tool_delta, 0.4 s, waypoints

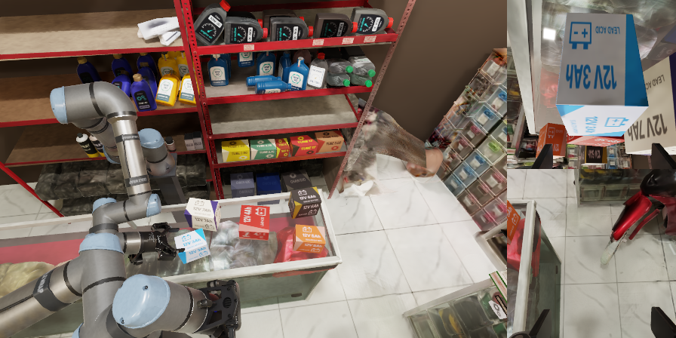R -40 729 106, 46 89 3, 9 -1 -100, 88. L -282 996 421, 74 59 31, -39 0 92, 88. Camera 1141, 0 79 61, 100 0 0

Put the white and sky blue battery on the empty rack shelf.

L510498560503498502500
